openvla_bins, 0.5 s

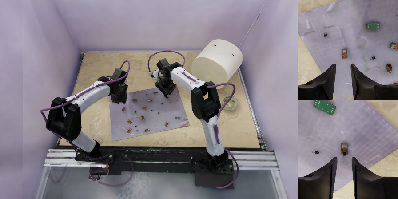R 110 -34 1017, -12 35 93, 70 -64 33, 26. L -160 11 956, 6 16 99, 100 6 -7, 26. Camera 915, -3 -48 -87

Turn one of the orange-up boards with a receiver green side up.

125 130 136 128 125 130 77 128 128 128 128 128 128 77
